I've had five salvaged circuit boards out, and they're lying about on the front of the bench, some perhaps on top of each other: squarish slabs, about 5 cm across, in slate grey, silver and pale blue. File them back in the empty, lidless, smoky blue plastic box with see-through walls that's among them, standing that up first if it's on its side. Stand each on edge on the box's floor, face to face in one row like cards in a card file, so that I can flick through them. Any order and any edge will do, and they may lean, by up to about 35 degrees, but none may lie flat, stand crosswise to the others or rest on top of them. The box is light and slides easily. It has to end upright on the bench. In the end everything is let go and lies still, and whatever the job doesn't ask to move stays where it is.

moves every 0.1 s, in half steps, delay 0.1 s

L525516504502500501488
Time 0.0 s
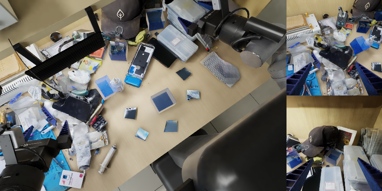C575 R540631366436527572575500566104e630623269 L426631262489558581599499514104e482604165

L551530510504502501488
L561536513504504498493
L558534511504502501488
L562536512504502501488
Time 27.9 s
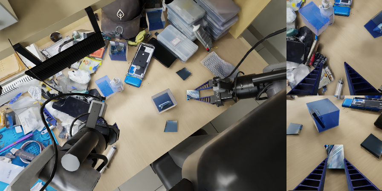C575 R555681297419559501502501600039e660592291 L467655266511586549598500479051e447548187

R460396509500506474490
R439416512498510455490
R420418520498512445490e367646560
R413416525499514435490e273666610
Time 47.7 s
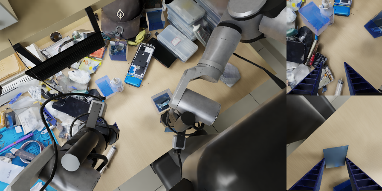C575 R530683264498599484401500513050e565588323 L467655266511586549598500479051e447548187

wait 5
R513476513500514500490
R525454523500528500490
R537464537500542500490
R546486542499550502490
R556498548500554500490
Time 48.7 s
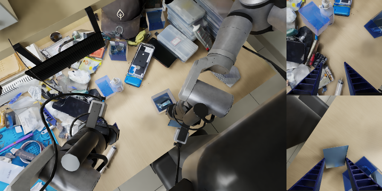C575 R535677270494599485407500537050e573586328 L467655266511586549598500479051e447548187

R559500545498554499490
R557500543498556499490e595516519
R556498545498556499490e597514514
R556498542498556499490
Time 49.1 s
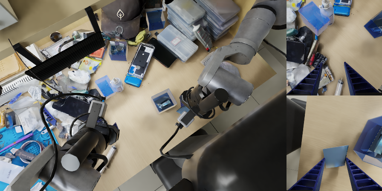C575 R546677280489599488429500571050e591588333 L467655266511586549598500479051e447548187

R553498545500556500490
R545516536500546500490
R537532530500536500490
R523532513498520499490
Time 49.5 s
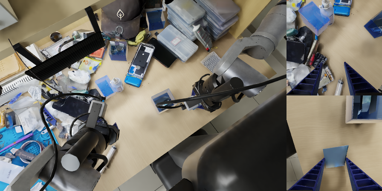C575 R555679288485599493459500591050e606588334 L467655266511586549598500479051e447548187

R512526504498506499490
R500512500
R502506501
hold
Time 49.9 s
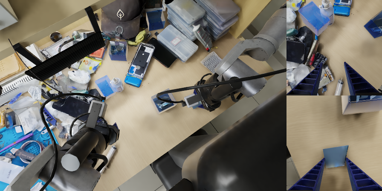C575 R557683289484599493464501593050e610590333 L467655266511586549598500479051e447548187

hold
hold
R501500498500500500514
R501500498500500500513
R500500500500500500510
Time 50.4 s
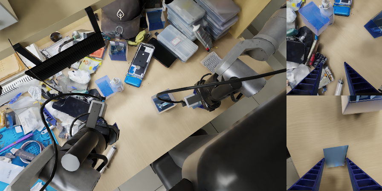C575 R557683289484599493464501593056e610590333 L467655266511586549598500479051e447548187

hold
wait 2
R500476500
R500450500
R496460502
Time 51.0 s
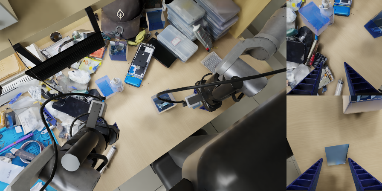C575 R558680289485599493464501593061e610589334 L467655266511586549598500479051e447548187

R496486502
hold
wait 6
R502500501492500519500
R502500501484498539500
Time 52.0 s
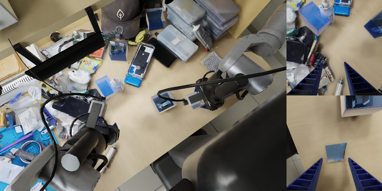C575 R557676289481598492464500593061e613585334 L467655266511586549598500479051e447548187

R514502498482498542500
R511500496481496543500
R514504498479496542500
R516510505480498541500
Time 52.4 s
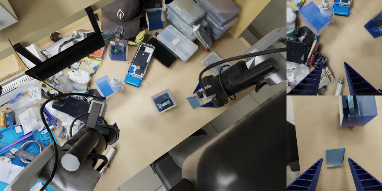C575 R556675289451585479461500592061e635577330 L467655266511586549598500479051e447548187

R513512506480498541500
R513512506480498541500
R515514507482498542500
R515516507482498542500
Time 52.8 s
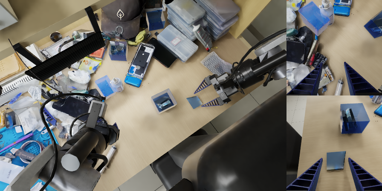C575 R557676289428561466458501591061e644575324 L467655266511586549598500479051e447548187

R511514506488500524500
R508512506
hold
hold
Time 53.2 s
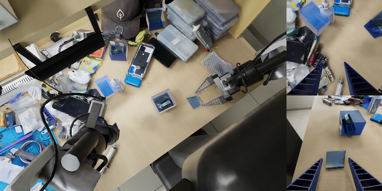C575 R558677290420547462458501591061e645581322 L467655266511586549598500479051e447548187

hold
R502508501
R502512501
R503512500
R501512498
